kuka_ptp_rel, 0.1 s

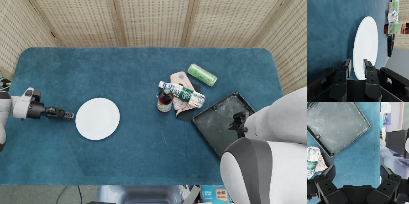R joints 1 -40 -1 -153 1 113 45, 335 -246 312, 0 2 -100, -100 0 0, 85. L joints 23 43 15 -109 -53 94 26, 460 386 39, 1 -87 -49, 1 -49 87, 25. Camera 235 -14 867, 36 2 -93, 7 -100 1

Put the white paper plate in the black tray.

L: PTP_REL {A1 -0.06, A2 0.13, A3 -0.06, A4 0.26, A5 -0.07, A6 -0.02, A7 -0.15}
L: GRIP(25.2)
